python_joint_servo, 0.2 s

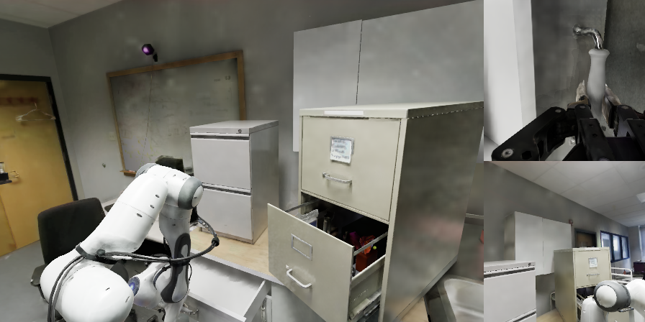R joints 2 50 21 -139 -153 132 71, 392 181 -82, 60 3 -80, -80 -4 -60, 20. Camera -171 -547 806, 81 53 -24, 54 -84 -4
arm.servo_j([0.026, 0.865, 0.358, -2.421, -2.663, 2.299, 1.238])
arm.gripper.move(0.020)

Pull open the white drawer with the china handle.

arm.servo_j([0.013, 0.795, 0.385, -2.487, -2.645, 2.299, 1.241])
arm.gripper.move(0.035)
